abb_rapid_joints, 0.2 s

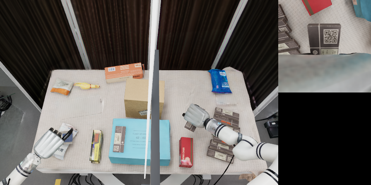R joints 41 -56 12 -100 -92 32 -43, 424 -224 147, 16 -9 -98, 49 87 0, 46, tips -19 87 125, -34 125 144, -31 76 88, -43 78 70, -59 76 60. L joints 9 -88 -57 -47 -15 -95 170, 300 362 207, 56 -34 -76, 43 -66 61, 86, tips 2 73 139, 15 144 149, 19 75 87, 34 77 76, 49 78 63. Camera -33 17 1200, 49 2 -87, 3 -100 -1
T_ROB_R: MoveAbsJ [41.4,-55.8,11.6,-100.3,-91.8,32.3,-42.8], vmax, fine, tool0;
T_ROB_R: g_MoveTo 46.3;
T_ROB_R: Set_thumb [-18.8,86.7,124.7];
T_ROB_R: Set_index [-34.0,124.8,144.0];
T_ROB_R: Set_middle [-30.8,75.9,88.5];
T_ROB_R: Set_ring [-42.9,78.0,69.9];
T_ROB_R: Set_little [-58.9,75.9,60.5];
T_ROB_L: MoveAbsJ [8.9,-87.6,-56.6,-47.0,-14.6,-94.8,170.1], vmax, fine, tool0;
T_ROB_L: g_MoveTo 86.0;
T_ROB_L: Set_thumb [2.1,72.7,138.5];
T_ROB_L: Set_index [15.0,144.0,149.4];
T_ROB_L: Set_middle [19.3,75.4,86.9];
T_ROB_L: Set_ring [33.9,76.7,75.5];
T_ROB_L: Set_little [49.0,78.5,62.9];

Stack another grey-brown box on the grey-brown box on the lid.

T_ROB_R: MoveAbsJ [42.7,-57.2,13.4,-104.3,-86.3,30.3,-50.2], vmax, fine, tool0;
T_ROB_R: g_MoveTo 28.2;
T_ROB_R: Set_middle [-30.7,75.9,88.4];
T_ROB_L: g_MoveTo 89.8;
T_ROB_L: Set_index [15.0,143.8,149.4];
T_ROB_L: Set_middle [19.3,75.4,86.8];
